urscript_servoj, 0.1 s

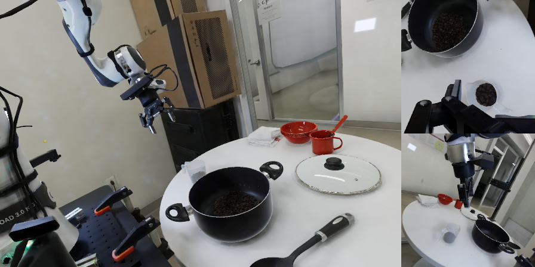R joints 13 23 23 -118 -34 109 14, 439 200 271, -8 -56 -83, -70 62 -35, 88. Camera 119 -521 470, 52 79 -31, 76 -60 -24
servoj([0.2331, 0.4017, 0.4070, -2.0642, -0.5961, 1.9105, 0.2444])
rq_move(0)

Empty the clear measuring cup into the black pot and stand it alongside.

servoj([0.3120, 0.5749, 0.3940, -1.8968, -0.6706, 1.8031, 0.2319])
